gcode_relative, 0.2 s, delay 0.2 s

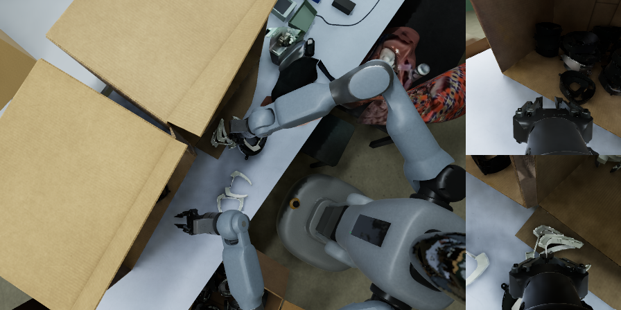R 626 -115 45, 34 20 -92, 53 -85 1, 2. L 652 282 147, 64 37 -67, 49 -87 0, 27. Camera 509 59 1258, 6 -9 -99, -89 -45 -1

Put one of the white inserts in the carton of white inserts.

T1 G91 G1 X0.2 Y-0.3 Z24.9 A0.0 B0.1 C0.0 S0.0
T2 G91 G1 X0.1 Y0.4 Z0.2 A0.0 B0.0 C0.0 S27.6
